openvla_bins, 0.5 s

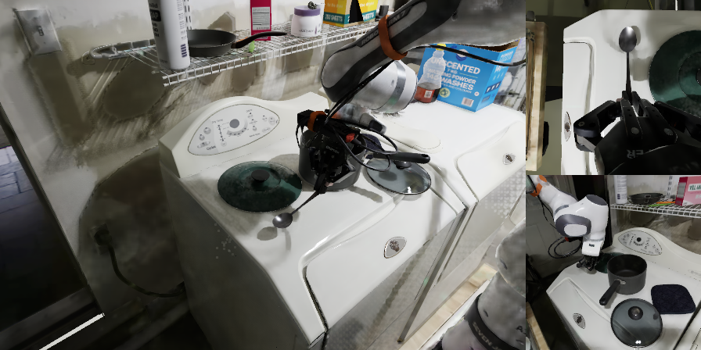R 144 31 797, -26 89 37, -62 -45 64, 14. Camera 567, 1 -81 -58

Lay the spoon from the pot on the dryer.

126 155 140 130 128 128 0
